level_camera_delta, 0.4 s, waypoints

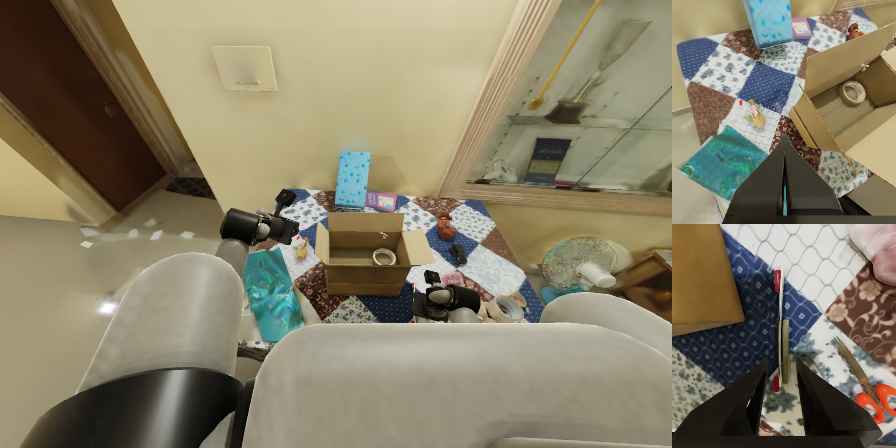R 280 706 286, -6 95 30, 97 12 -21, 35. L -124 480 434, 42 73 54, 86 -12 -50, 0. Base. Camera 746, 0 72 70, 100 0 0

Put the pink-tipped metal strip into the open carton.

R500523507496501502498 L500500500500500500500 B500500500
